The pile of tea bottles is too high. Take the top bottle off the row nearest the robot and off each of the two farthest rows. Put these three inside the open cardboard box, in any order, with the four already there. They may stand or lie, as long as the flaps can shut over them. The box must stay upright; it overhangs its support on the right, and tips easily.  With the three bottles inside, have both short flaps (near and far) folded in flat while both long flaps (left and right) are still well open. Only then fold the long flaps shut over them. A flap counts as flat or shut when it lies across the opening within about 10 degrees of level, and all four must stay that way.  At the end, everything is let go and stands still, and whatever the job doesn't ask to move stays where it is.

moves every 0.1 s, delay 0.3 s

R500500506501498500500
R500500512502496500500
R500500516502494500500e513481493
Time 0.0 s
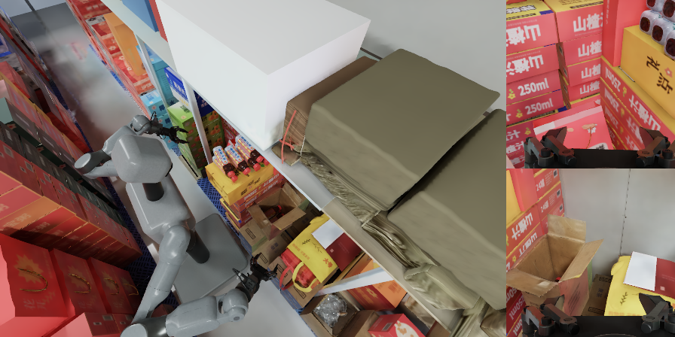C557 R515794312545559567583499445090e393756237 L390789498580557518522500402089e276760418

R500499516502494500500e515476492
R499504514500495502500
R500502514501495501500
R500501514502495500500
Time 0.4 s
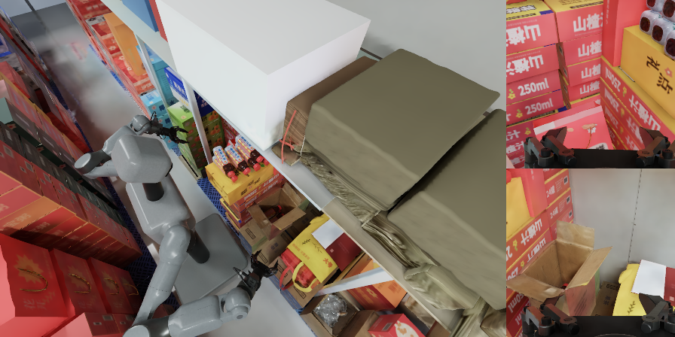C557 R515793317540557571587501451090e397753235 L390789498580557518522500402089e276760418

R500501514502495500492e515487495
R500500516502494501492e517485495
R499503515501494501494
R500500515501494500500
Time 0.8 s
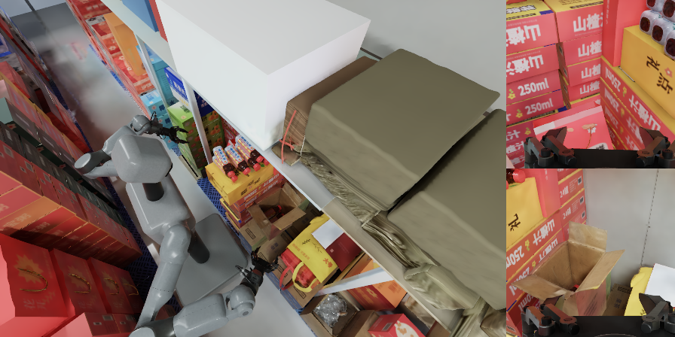C557 R515793323536555576590502456088e402749234 L390789498580557518522500402089e276760418

R499501515502494501500
R501500516502495500500
R501500515502495500500
R500499515502495500495e517495498
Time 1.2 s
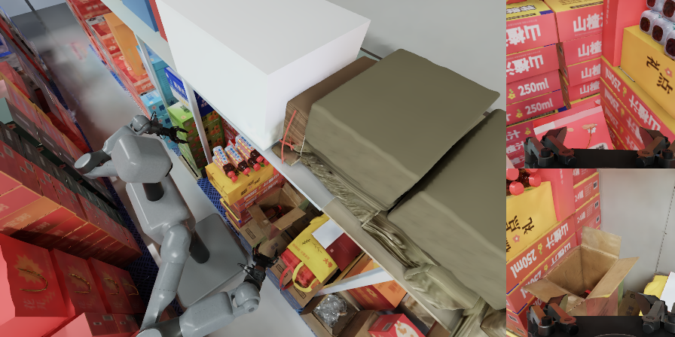C557 R515794329528554579593503464082e408747232 L390789498580557518522500402089e276760418

R501499515502495500495e518495498
R500501515501494501500
R499501516502494501500
R500501516502494500500
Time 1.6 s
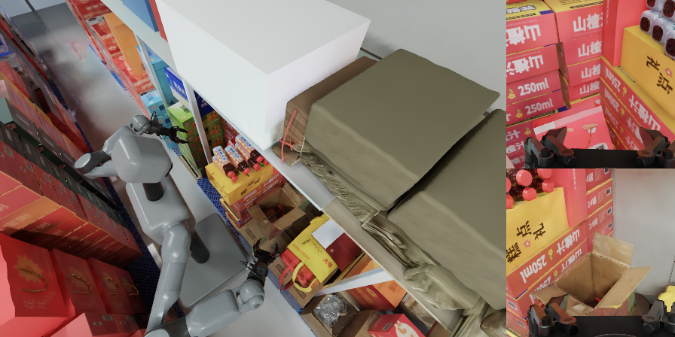C557 R515794335523552582595504471078e415746232 L390789498580557518522500402089e276760418

R500501516502495500500
R501500515502495500500
R500499515502495501500
R500499515502495501500
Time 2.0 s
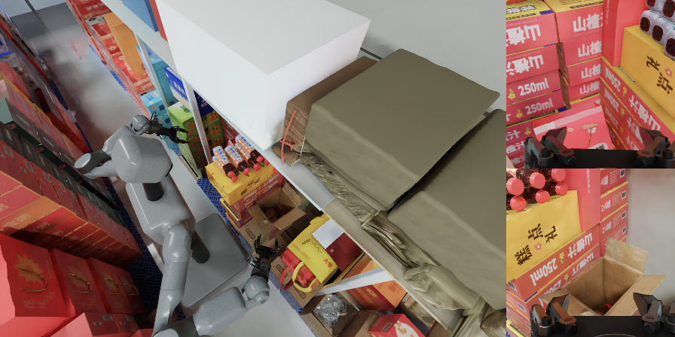C557 R515794341516550585597505478078e422746232 L390789498580557518522500402089e276760418

R500499516502494500500
R500500516502494500500
R500500517502494500500
R500500517502494500500
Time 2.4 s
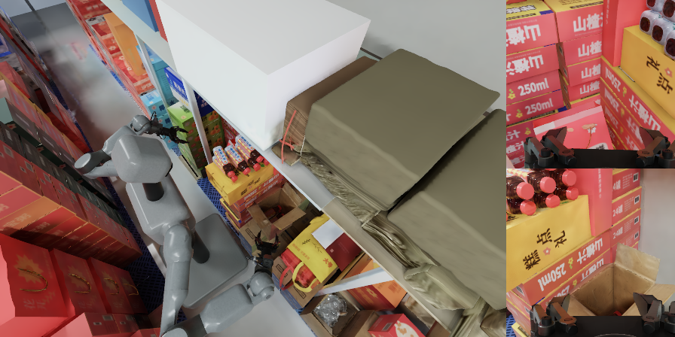C557 R514794346510548587599506486078e429746232 L390789498580557518522500402089e276760418

R500499515502495500500
R500499515502495500492
R500500515502495500492
R500500516501494500494
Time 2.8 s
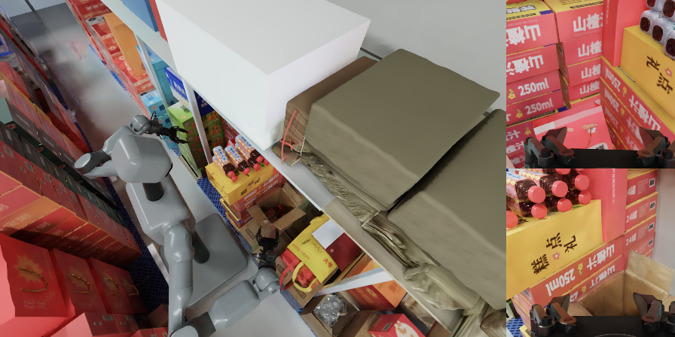C557 R514794352503545589600507493078e437746233 L390789498580557518522500402089e276760418

R500500516501494501500
R501499517502494500500
R500500516502495500500
R500500515502495500500
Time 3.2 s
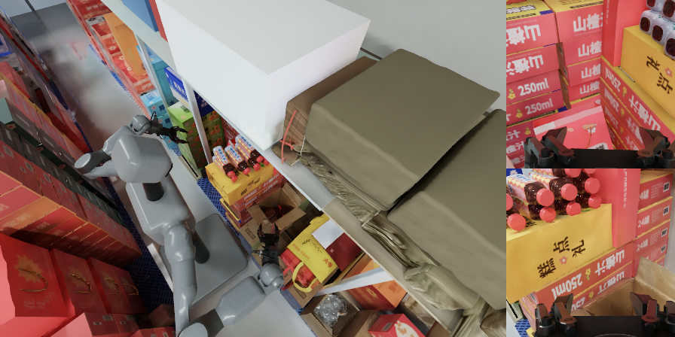C557 R514794358496544590600507501070e444745235 L390789498580557518522500402089e276760418

R500500515502495500500
R500500515502495501500
R499500516502494501500
R500500516502494500500
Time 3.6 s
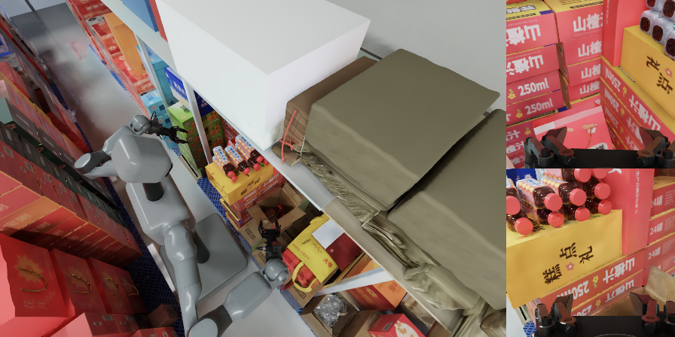C557 R514794364490541591599507508070e452745238 L390789498580557518522500402089e276760418

R500500516501494500500
R500500516501494500500
R500499515502495500500
R500500515502495500492
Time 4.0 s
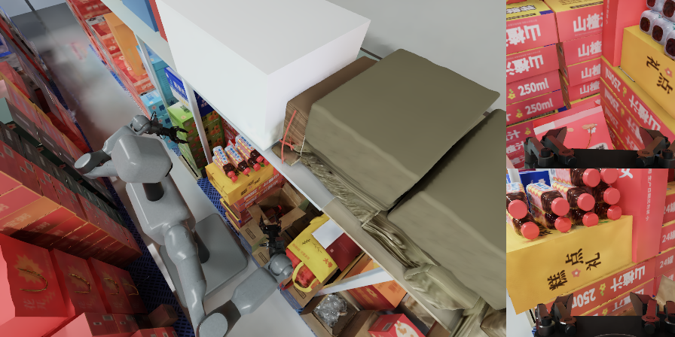C557 R514794370482539591598507516070e460744241 L390789498580557518522500402089e276760418

R500501515501495501492
R500502516501495501494
R499501516502494500500
R499501515502494500500
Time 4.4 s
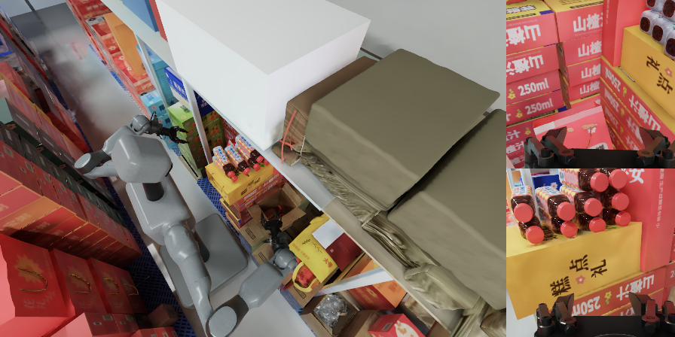C557 R514793376476536590597507523063e467743245 L390789498580557518522500402089e276760418

R499501515501495501500
R499502514501495501500
R499500515501495500500
R500500515501495500500
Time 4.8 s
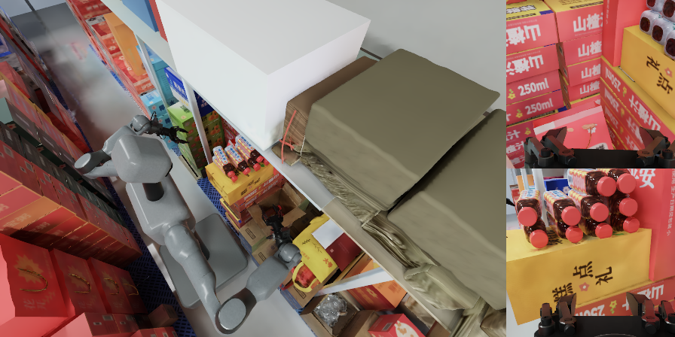C557 R514793381469533589595507530062e475742251 L390789498580557518522500402089e276760418

R499498516502495500500
R500499516501495500500
R499499515501495501500
R500498516501495501500
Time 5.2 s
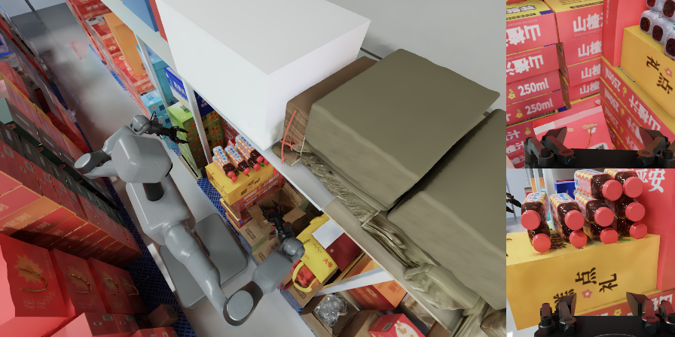C557 R514792387463531588593505537062e481741256 L390789498580557518522500402089e276760418

R500498515501496500500
R500496515502496500495
R499495514502496500495
R500495515501496500500
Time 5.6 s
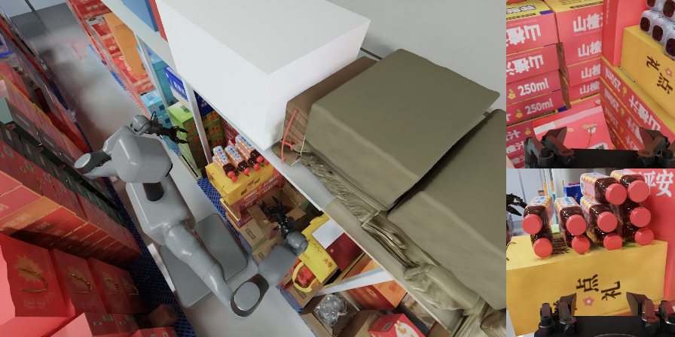C557 R514791393457529585590506543061e487740263 L390789498580557518522500402089e276760418

R499494515501496500500
R500494516501496500500
R500494515501496500500
R500494515501496500500
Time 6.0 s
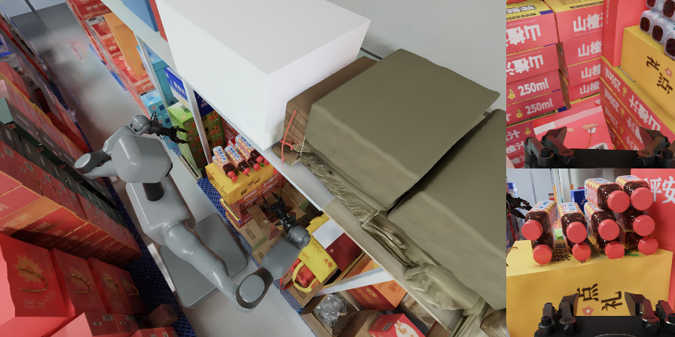C557 R514789398453528584588505548057e491740268 L390789498580557518522500402089e276760418

R499497510
R499486525502495500500
R500475540504492500500
R499466552504490500500
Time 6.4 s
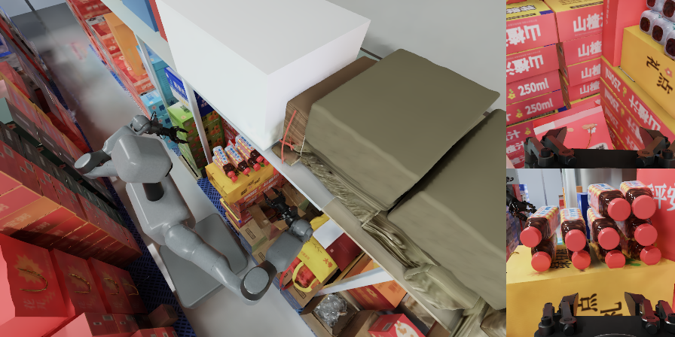C557 R513787403449527582585504552057e496740276 L390789498580557518522500402089e276760418

R498466552503490500500
R498465552504490500500
R499465552504490500500
R499480534502494499500
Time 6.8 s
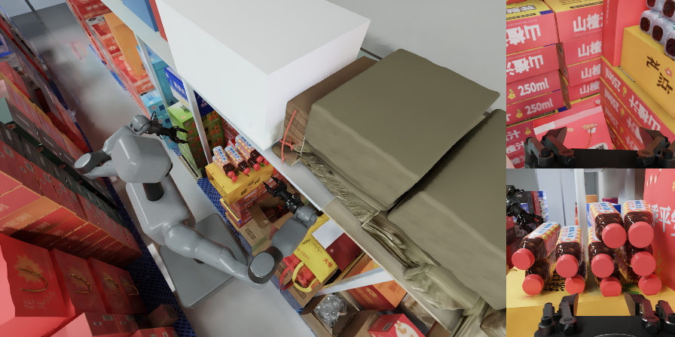C557 R513776419439523576579503562057e502739291 L390789498580557518522500402089e276760418

R498494515
hold
hold
hold
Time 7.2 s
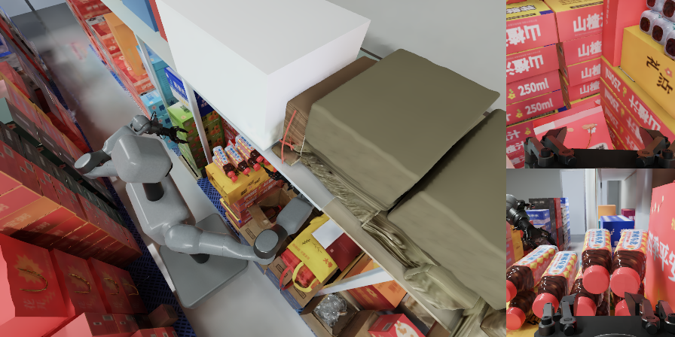C557 R513768432433520571573500569057e506737307 L390789498580557518522500402089e276760418

R497500502502502501477
R494500503503503503477
R490501501503502504484
R493502500502501503500
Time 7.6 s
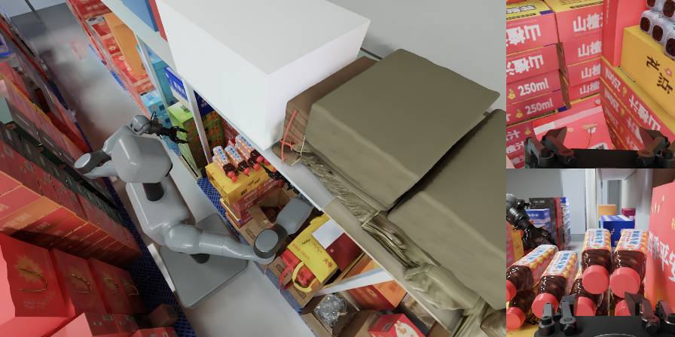C557 R513767433434520573574499567051e506738307 L390789498580557518522500402089e276760418

R494501500503502503483
R494500502503502502483
R493501500502502503489
R494500501502502503500
